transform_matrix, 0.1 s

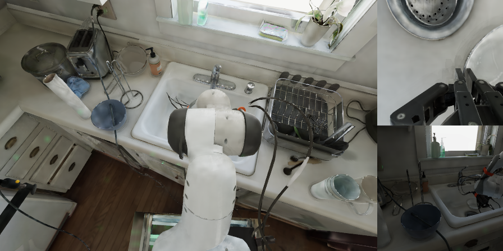R 576 -118 -148, 28 -8 -96, 94 -20 29, 9. Camera 97 35 815, 45 2 -89, 4 -100 0
matrix: 0.209 0.936 0.282 0.576 0.978 -0.196 -0.077 -0.118 -0.017 0.291 -0.956 -0.148; gripper: 0.009

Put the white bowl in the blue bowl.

matrix: 0.188 0.942 0.277 0.558 0.982 -0.177 -0.065 -0.113 -0.012 0.284 -0.959 -0.114; gripper: 0.000
